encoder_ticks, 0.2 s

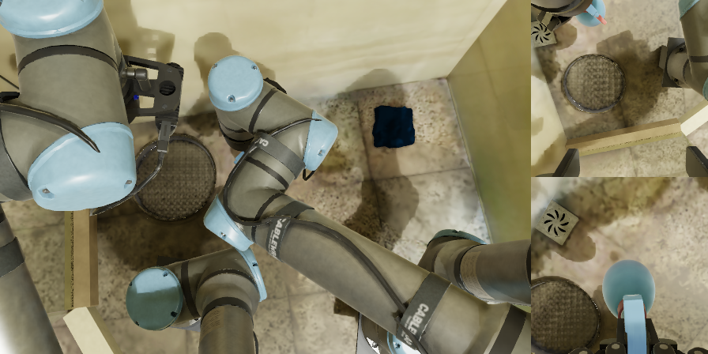R joints -26 -89 -112 -67 92 105, 318 113 381, 0 1 -100, -65 -76 -1, 16. L joints -67 -57 -97 -115 101 107, 239 258 626, -8 16 -98, -99 -10 6, 87. Camera 78 -6 1171, 23 10 -97, 13 -99 -7
1754,1034,773,1286,3090,3239,16,1280,1398,941,741,3196,3269,87

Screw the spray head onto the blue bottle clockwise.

1786,933,820,1339,3087,3278,0,1283,1404,946,750,3232,3262,88
